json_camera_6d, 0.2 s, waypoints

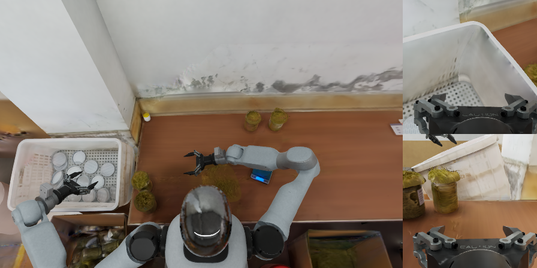R -97 170 1288, -93 21 30, -2 -85 52, 100. L -544 209 1146, 40 -32 86, 86 44 -24, 101. Camera 1273, -2 -52 -85
{"right": {"position": [-0.097, 0.170, 1.288], "rotation": [-0.370, -0.478, -0.796, -0.024, -0.852, 0.523], "gripper": 0.100}, "left": {"position": [-0.544, 0.209, 1.146], "rotation": [0.305, -0.838, -0.452, 0.864, 0.444, -0.239], "gripper": 0.101}}

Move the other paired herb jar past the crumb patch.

{"right": {"position": [-0.129, 0.183, 1.279], "rotation": [-0.360, -0.450, -0.817, -0.121, -0.846, 0.519], "gripper": 0.101}, "left": {"position": [-0.544, 0.209, 1.146], "rotation": [0.305, -0.838, -0.452, 0.864, 0.444, -0.239], "gripper": 0.101}}
